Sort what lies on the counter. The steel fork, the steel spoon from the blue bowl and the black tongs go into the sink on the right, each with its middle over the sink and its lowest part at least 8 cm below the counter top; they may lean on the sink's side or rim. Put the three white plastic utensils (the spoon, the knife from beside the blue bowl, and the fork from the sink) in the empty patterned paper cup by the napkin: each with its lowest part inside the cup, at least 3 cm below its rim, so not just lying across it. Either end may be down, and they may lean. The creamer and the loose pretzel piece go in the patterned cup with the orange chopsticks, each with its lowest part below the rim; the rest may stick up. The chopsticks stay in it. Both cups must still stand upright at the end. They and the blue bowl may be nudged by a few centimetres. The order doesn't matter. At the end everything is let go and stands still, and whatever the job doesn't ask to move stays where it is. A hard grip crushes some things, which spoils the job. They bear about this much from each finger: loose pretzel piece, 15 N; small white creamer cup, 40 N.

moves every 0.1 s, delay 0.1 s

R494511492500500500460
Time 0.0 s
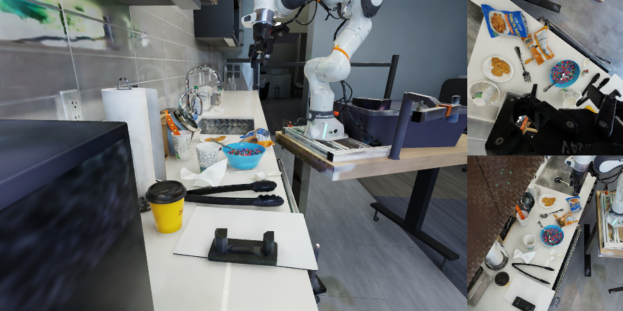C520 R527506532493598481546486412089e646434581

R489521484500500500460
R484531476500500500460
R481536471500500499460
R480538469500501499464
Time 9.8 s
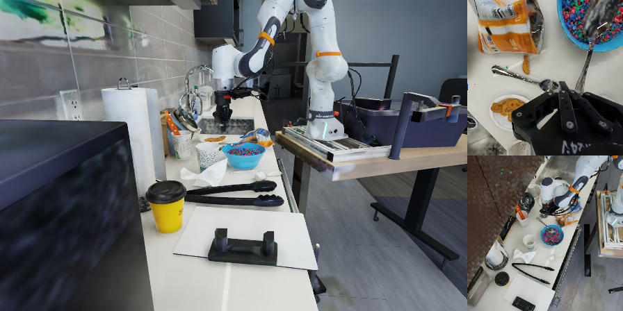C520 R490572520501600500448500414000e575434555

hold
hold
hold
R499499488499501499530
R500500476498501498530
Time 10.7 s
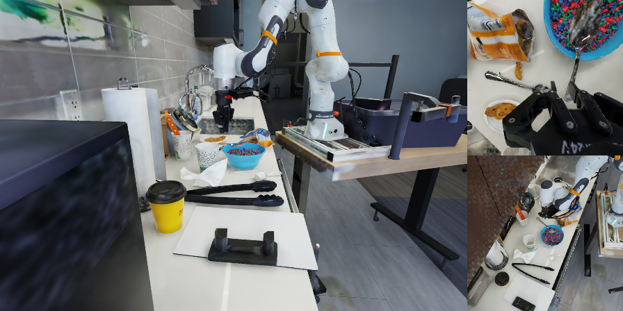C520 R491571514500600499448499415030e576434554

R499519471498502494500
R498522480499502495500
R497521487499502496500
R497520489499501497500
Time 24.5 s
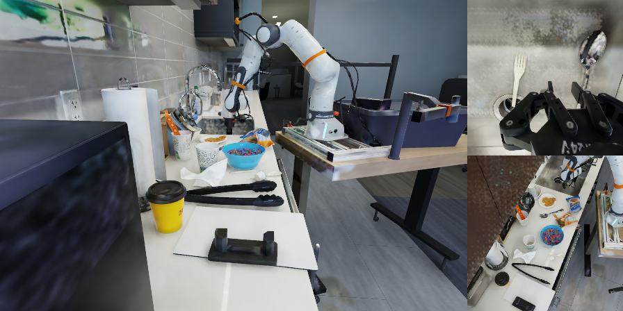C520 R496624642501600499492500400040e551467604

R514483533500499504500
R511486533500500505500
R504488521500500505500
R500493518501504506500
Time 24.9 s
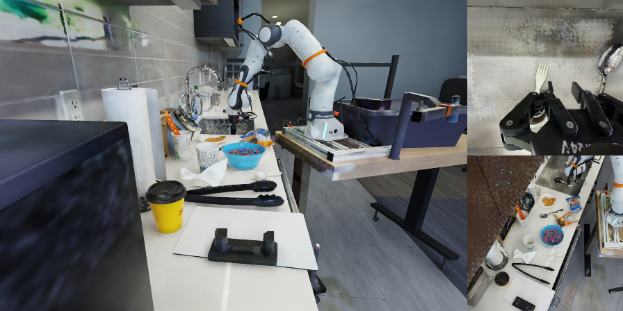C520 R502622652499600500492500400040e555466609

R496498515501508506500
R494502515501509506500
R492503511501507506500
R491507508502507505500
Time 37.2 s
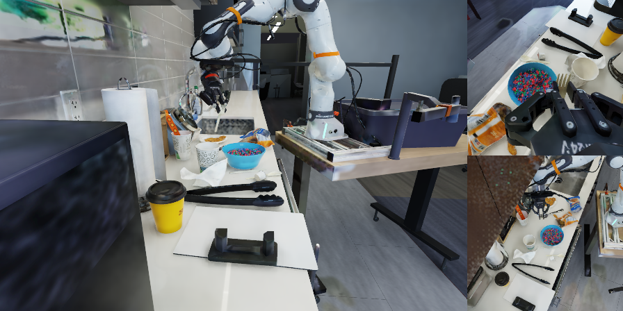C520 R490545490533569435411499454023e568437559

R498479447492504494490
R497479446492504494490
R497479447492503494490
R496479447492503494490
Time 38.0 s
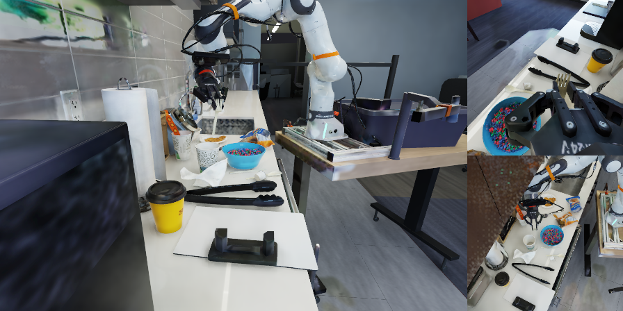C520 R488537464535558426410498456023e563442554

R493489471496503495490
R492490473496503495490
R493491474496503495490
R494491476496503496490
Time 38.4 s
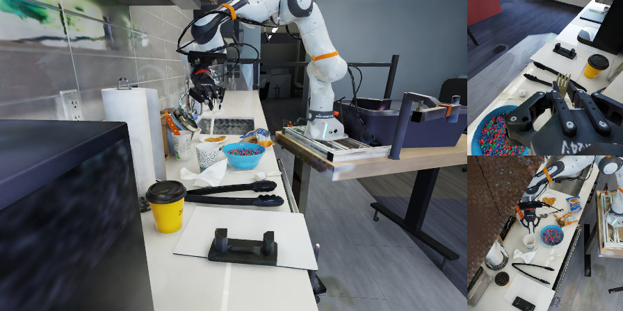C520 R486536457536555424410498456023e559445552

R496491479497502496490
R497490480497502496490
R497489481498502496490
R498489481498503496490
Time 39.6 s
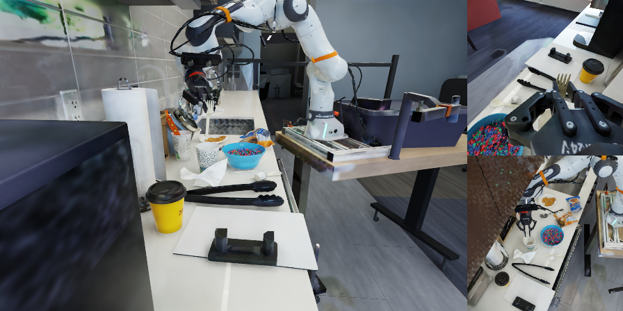C520 R482536449537551422410499457023e555450549

R504492496
R503495500
R502496503
R502497504
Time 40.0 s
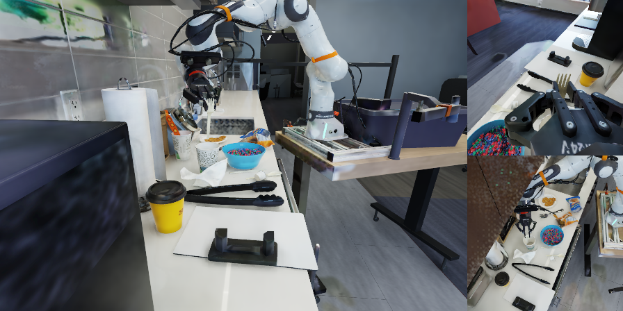C520 R483535447537549421409501458023e555450549

R502498504
R502499504
R502501504
R503502503
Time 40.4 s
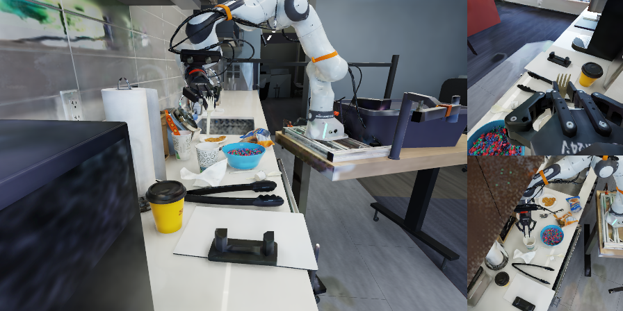C520 R482534447537549421409501458023e555450549

R503502502
R502501501
hold
hold
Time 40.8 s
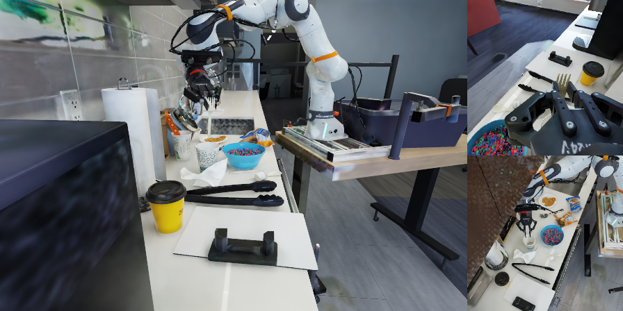C520 R483534448537549421409501458023e556449549

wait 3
R498514498
R497527498500499502490
R496539498
R494549498
R492554498
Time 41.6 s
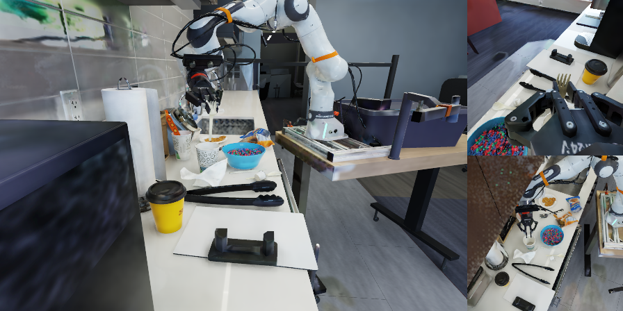C520 R484539449537550422410501457023e555450549

R490553499
R490540498
R489534497
R488528497
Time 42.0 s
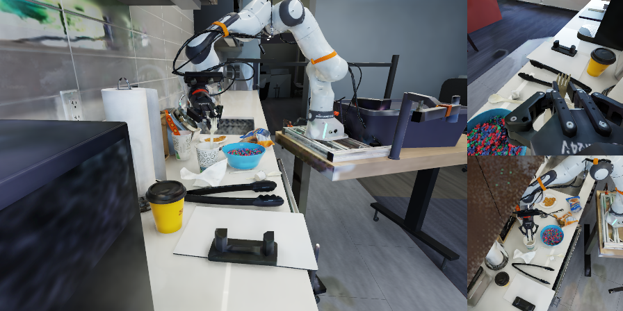C520 R484552451538550422410502457023e551455548

R487526496
R487523496
R487522495
R488520494
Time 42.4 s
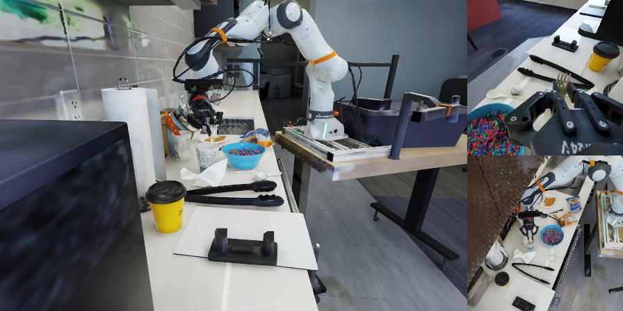C520 R484557452538550422410502457023e549457548

R488519494
R488518494
R488517494
R488517494
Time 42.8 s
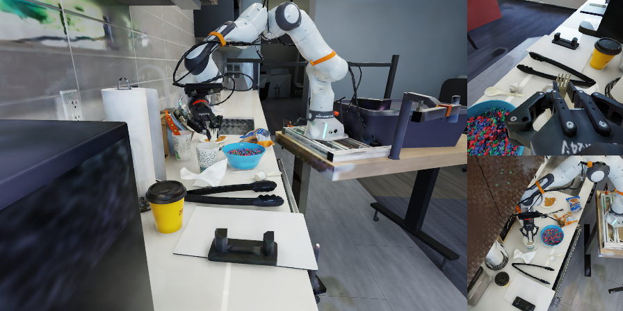C520 R484560452538550422410502457023e548459548

R488515494
R488513493
R488511493
R489509493
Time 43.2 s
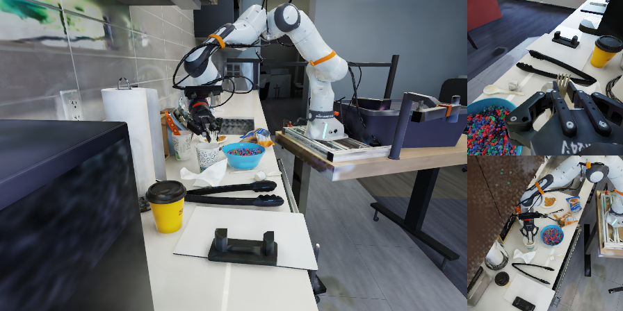C520 R484562453538550422410502457023e547460547

R489509493
R489508493
R491508493
R494506494
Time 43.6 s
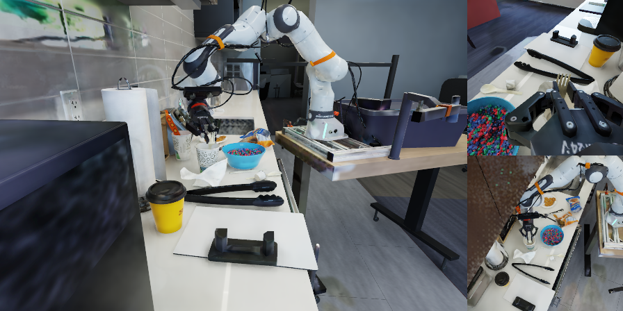C520 R482564452537550422409500457023e546461547

R497504496
R499501498
hold
R501497501
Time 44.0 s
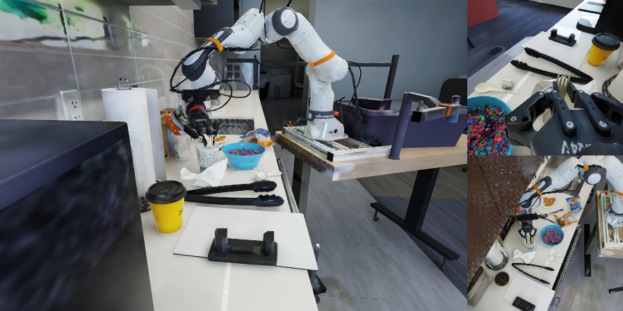C520 R480565451537550421409500458023e545464546

R501497501
R502498501
R502498501
R502498502
R502498502
R502498502
R502498502
R502498502500500499540
R502498502500500499540
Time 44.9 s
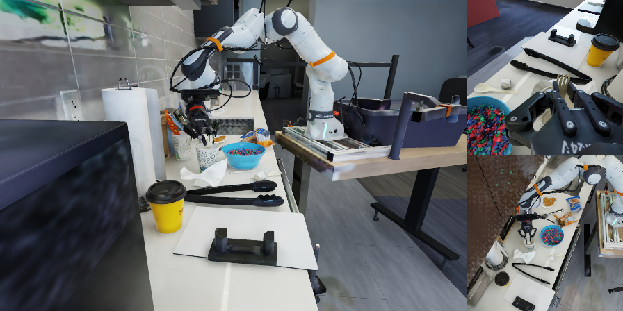C520 R480565450537550421409499458023e545464546

R502498502500500499540
R502499502500500499540
R500487509502498500540
R497475515504496501537
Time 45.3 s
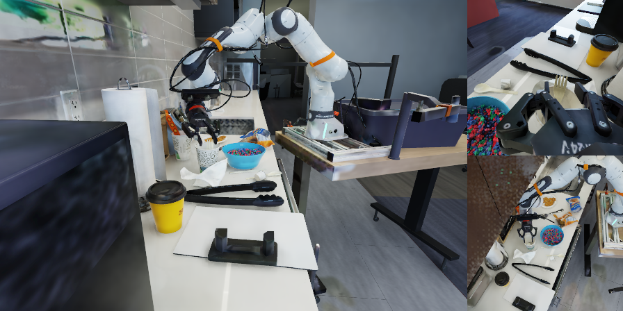C520 R480565451536550421409499458056e545463547

R499463513509491504528
R502456509513487506519
R508464492516484508510
R513475477518482509500
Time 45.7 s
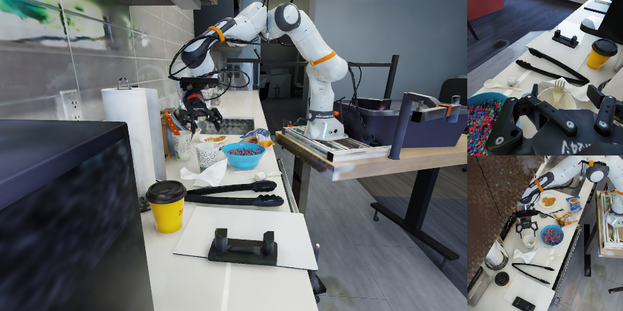C520 R480555454540556427413498451088e548459547

R515495466519481510500
R514509461519481511500
R510520462518481512500
R505526464517481513500
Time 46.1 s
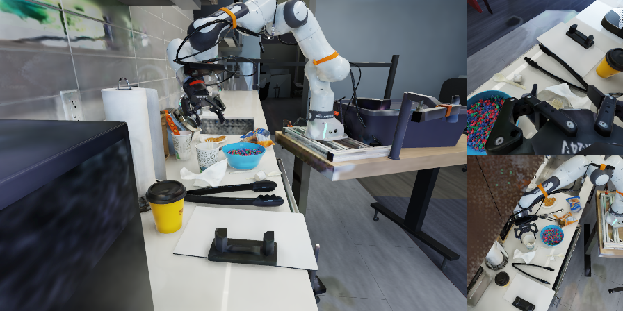C520 R486549444543572446424498435089e552457539

R501530466516481514500
R499531467515481514500
R499531466515481515500
R499531466514481516500
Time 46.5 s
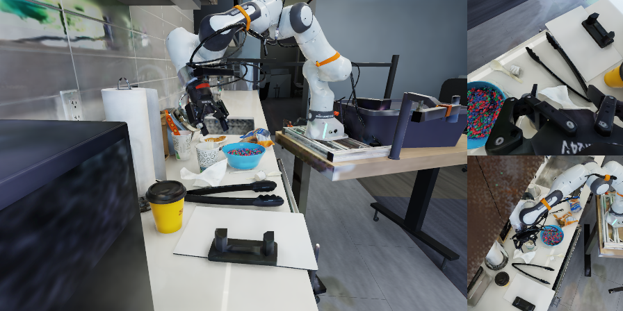C520 R489554435540584463436497423089e553462530

R499532465514481517500
R499533466513481517500
R498537467512481518500
R497540468511481519500
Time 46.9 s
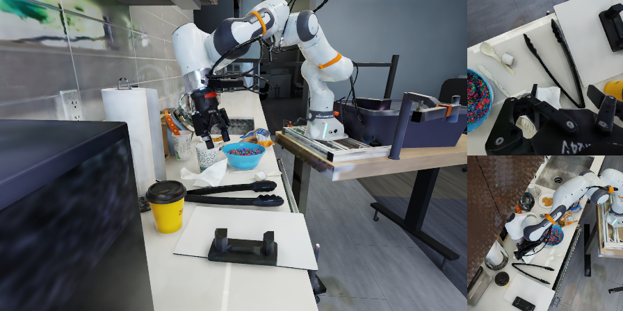C520 R491562424529594482454498411089e556471518

R494542473510482518500
R491541476507484517500
R489538480505486515500
R489528486503489512500
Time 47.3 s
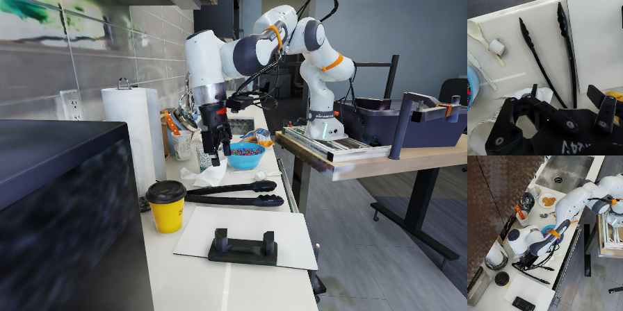C520 R493572417516598495468500405089e559478510

R489524490503491510500
R490520493502491509500
R491519494502492508500
R493519494502492508500
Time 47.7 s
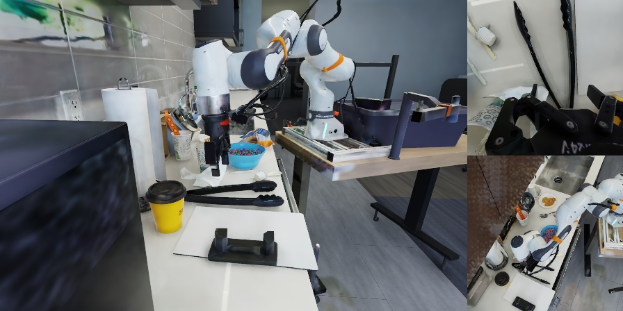C520 R492577415509600497474499403089e561482507

R495519495502493507500
R497519495502493507500
R497519496503493507500
R497518497503493506500
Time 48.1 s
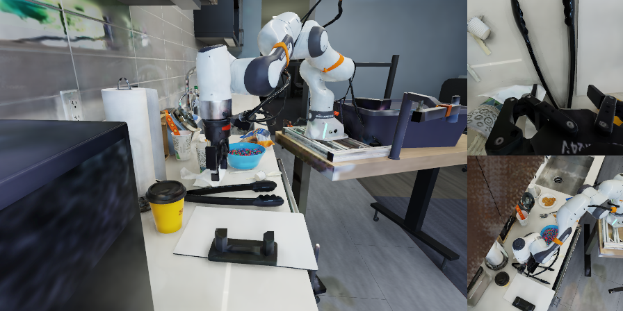C520 R491580414506600497478499403089e561483506

R497515497502494505500
R497512498502495504500
R497510498502496504500
R497509499502496504500
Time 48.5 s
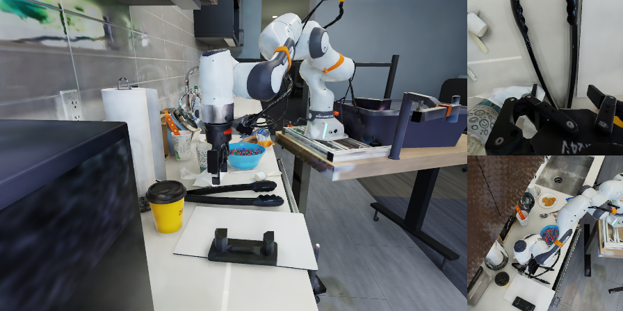C520 R491582414503600498480499402089e562483506

R497508498502496504500
R498508498502496503500
R499508498501497503500
R498506498
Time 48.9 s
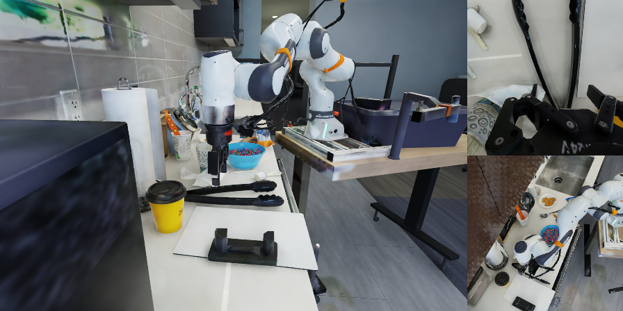C520 R490583414502600499482500402089e562484505

R498503499
hold
R498499500
R499498500
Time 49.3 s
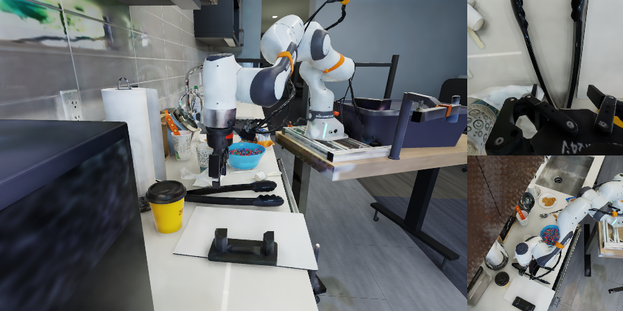C520 R490585414499600500484500401089e563485504

R500498499
R500498499
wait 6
R511501491500499499460
R520503482500498499460
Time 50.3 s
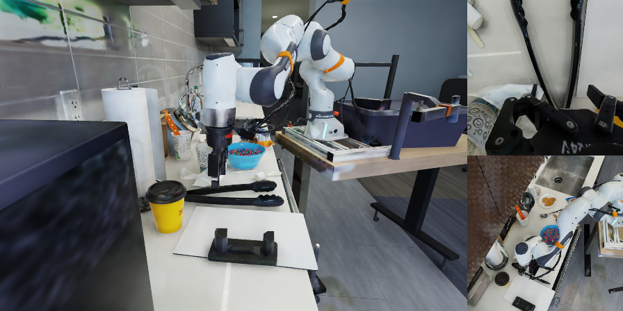C520 R490585413499600500484499401087e563485504

R528506475500496499460
R530509473501496499460
R524510477501497499462
R516515485502499499472
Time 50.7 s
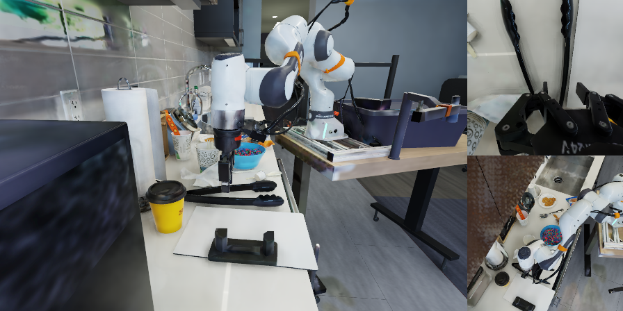C520 R497585407500600499488499401051e565486502

R508517492502500499482
R504518496501501500491
R503517497
R503514496
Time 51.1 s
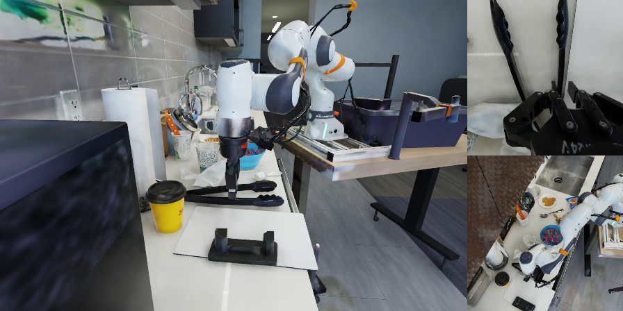C520 R500589405500600499490499400028e566490500

R503512494
R502510494
R501509494
R500508495
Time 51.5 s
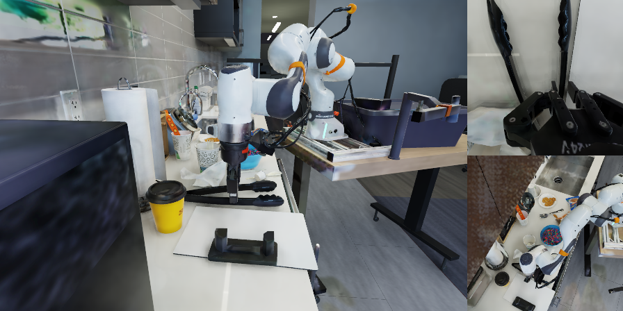C520 R501592404501600500490500400028e566492500

R500508495
R500508495
R500508495
R500507495
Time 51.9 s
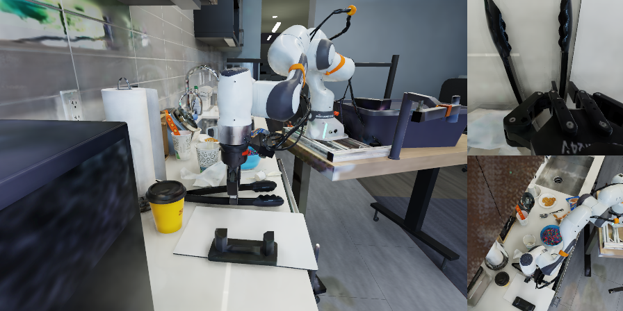C520 R501593404501600500490500400028e566493500

R500506495
R500504495
R500504495
R500503496
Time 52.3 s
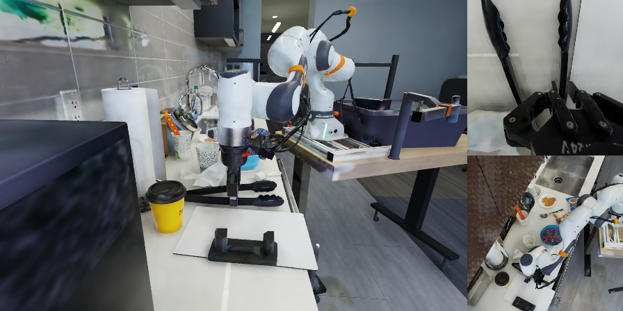C520 R501594404501600500490500401028e566494500

R500502497
hold
hold
hold
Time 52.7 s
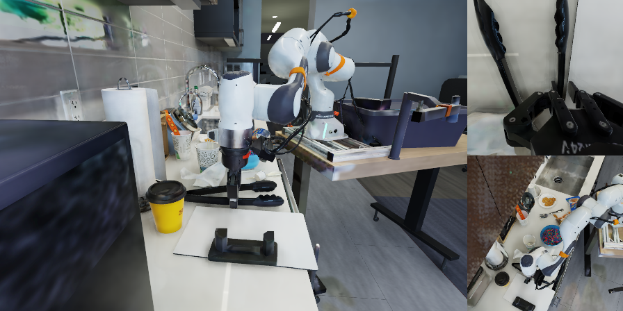C520 R501595403500600500489500401028e566495499

hold
hold
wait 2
R501500501501500499472
R501499501501500499472
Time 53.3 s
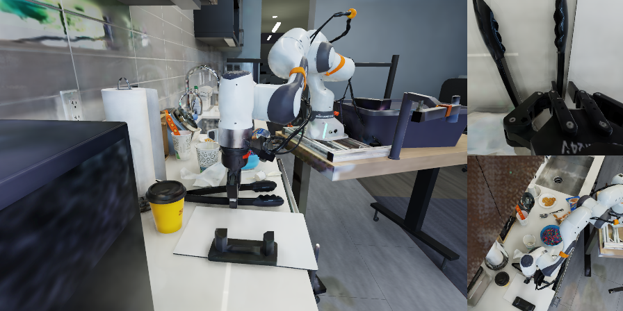C520 R501595403500600499489499401027e566495499

R501499501501500499475
R501499502501500499485
R501499502501500499493
R501499502501500499493
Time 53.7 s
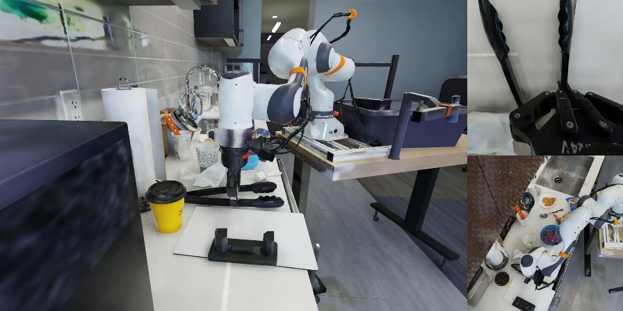C520 R500595403499600499489499401008e566496499

R502487500501500499493
R503476497
R504464495
R504457495
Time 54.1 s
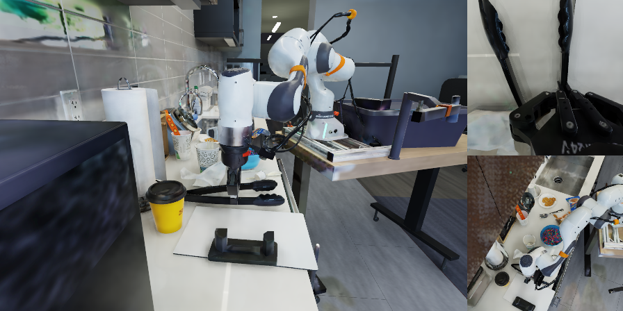C520 R501593402500600500489500401008e566496499

R505452498
R506450501
R507451503
R508452505
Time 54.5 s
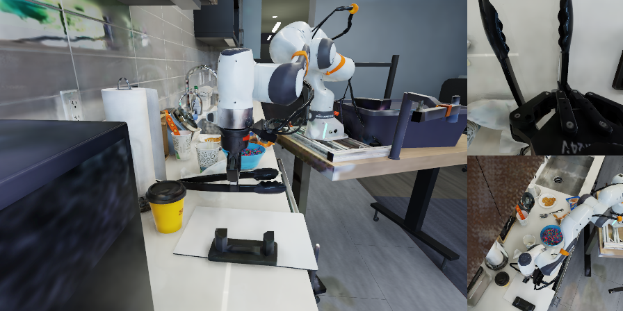C520 R501583401500600499489500401008e567492499

R509453507
R509454508
R509454511
R509455513
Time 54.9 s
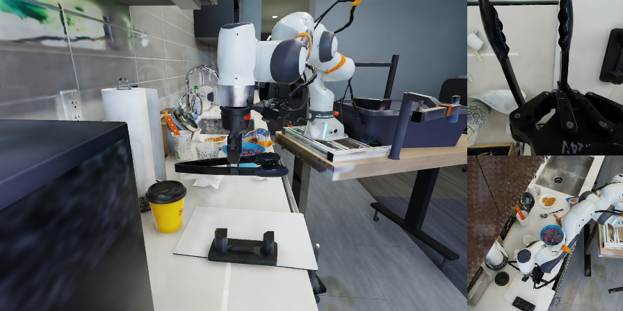C520 R501568400500600499489499401008e568486500

R509467513
R509479512
R508490510
R507496509
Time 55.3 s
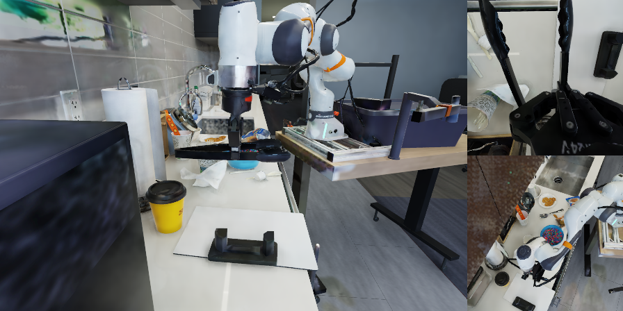C520 R501559401500600499489499401008e568481502

R507497508
R506496508
R506496507
R505499507
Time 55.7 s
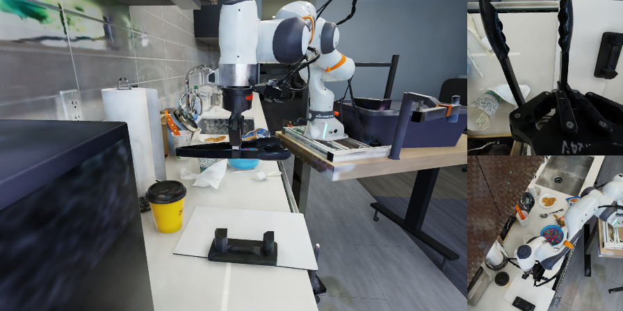C520 R502558402500600499489499401008e569479502

R505505506
R503509504
R500509502
R499507499
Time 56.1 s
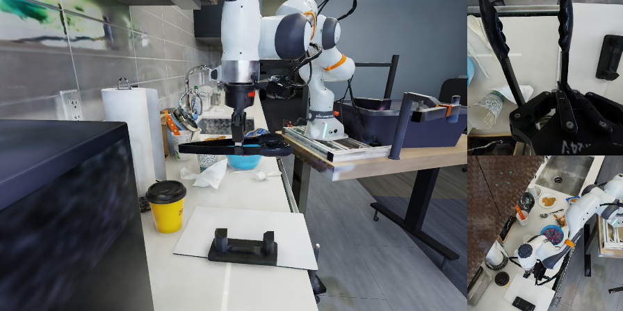C520 R504557403501600501489501401008e570476503

R498503498
R499500497
R499499496
R500499497
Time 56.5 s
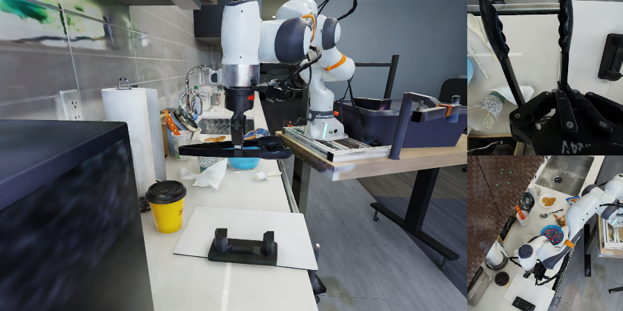C520 R503559404500600501489501401008e570476503

R500499497
R500499497
R499499498
R499499498
